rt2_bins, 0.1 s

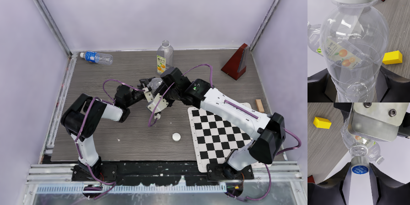R 316 -26 243, 54 42 -73, 38 65 66, 29. L 392 20 145, 53 -85 1, -62 -39 -68, 53. Camera -178 5 949, 50 3 -87, 0 -100 -3

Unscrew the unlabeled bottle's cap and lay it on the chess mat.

0 128 128 128 128 128 128 255 128 128 128 128 128 128 218
